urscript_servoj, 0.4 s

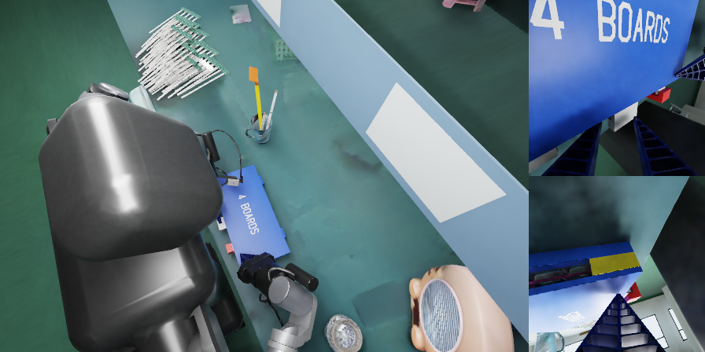R joints -8 -43 37 -114 -73 69 36, 134 -45 51, -26 60 -76, -96 -6 27, 0. L joints 8 60 -35 -119 81 48 76, 118 115 42, -4 -69 -73, -4 -73 69, 41. Camera 142 -192 969, 19 37 -91, 89 -46 0
servoj([-0.1347, -0.7436, 0.6397, -1.9827, -1.2779, 1.2097, 0.6339]) # right
rq_move(255) # right
servoj([0.1316, 1.0401, -0.6067, -2.0806, 1.4054, 0.8376, 1.3344]) # left
rq_move(153) # left

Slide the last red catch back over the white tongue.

servoj([-0.1322, -0.7421, 0.6437, -1.9747, -1.2705, 1.2067, 0.6304]) # right
servoj([0.2120, 1.1981, -0.4788, -2.1348, 1.5946, 0.8397, 1.4373]) # left
rq_move(150) # left
